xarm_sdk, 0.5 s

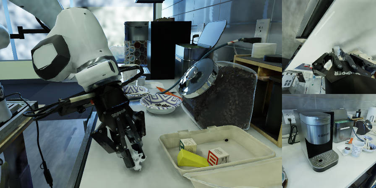R 575 -450 25, 35 -37 -86, 72 69 -1, 29. Camera 563 -816 286, 7 95 -30, 100 -8 -1
arm.set_servo_cartesian([574.9, -449.5, 25.5, -179.6, 31.0, 134.1])
arm.set_gripper_position(278)

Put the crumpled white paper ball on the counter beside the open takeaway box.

arm.set_servo_cartesian([572.6, -448.3, 25.9, -179.9, 30.7, 134.0])
arm.set_gripper_position(470)
